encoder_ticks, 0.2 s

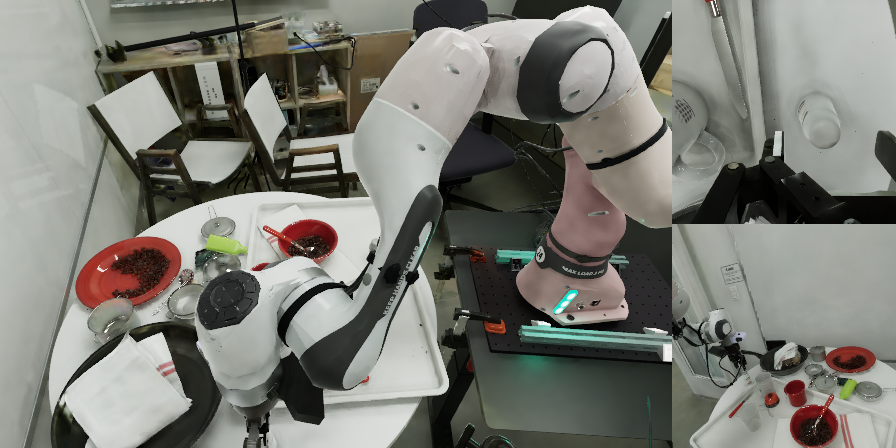R joints 11 44 21 -99 -21 139 37, 581 333 113, 1 0 -100, -10 100 0, 67. Camera 444 570 778, 6 -74 -67, -100 -8 0
2172,2547,2287,927,1808,3626,2474,67

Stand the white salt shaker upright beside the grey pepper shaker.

2182,2590,2281,972,1810,3610,2473,66
